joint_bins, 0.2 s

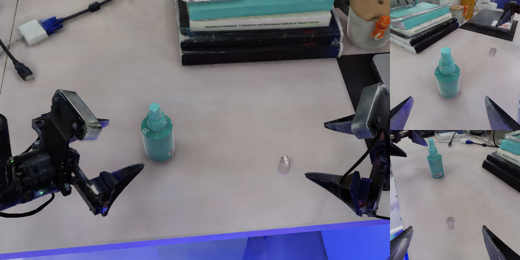R joints -4 75 23 6 -55 -42, 265 -183 82, 43 79 -44, 87 -48 -2, 87. L joints -17 86 16 45 36 17, 293 104 89, 52 -78 -35, -83 -56 1, 87. Camera -39 19 617, 55 -4 -83, -7 -100 0

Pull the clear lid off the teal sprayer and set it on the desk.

128 129 128 129 128 128 255 128 128 128 128 128 128 254
